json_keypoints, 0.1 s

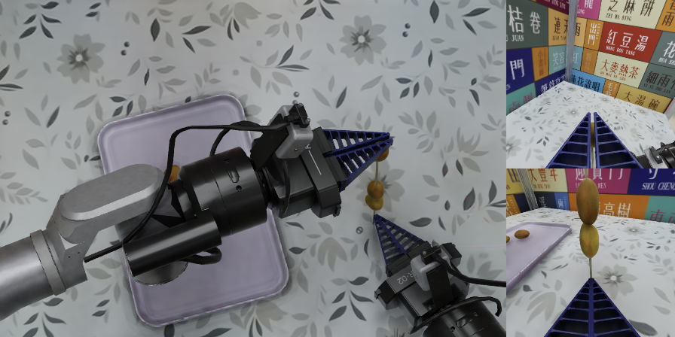R 346 -152 47, 85 49 -21, 50 -87 0, 2. L 395 -128 268, 33 -94 -5, -92 -33 20, 7. Camera 134 28 1151, 26 -1 -97, -3 -100 0
{"right": {"points": [244.5, -210.2, 71.8, 340.8, -142.4, 46.5, 351.6, -161.1, 46.5]}, "left": {"points": [355.8, -14.5, 274.5, 383.1, -132.0, 270.5, 407.8, -123.1, 265.3]}}

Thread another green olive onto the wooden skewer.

{"right": {"points": [246.4, -209.1, 73.5, 343.2, -141.4, 50.2, 353.2, -158.7, 50.2]}, "left": {"points": [353.9, -13.0, 263.4, 382.4, -130.1, 256.8, 406.2, -121.2, 251.6]}}
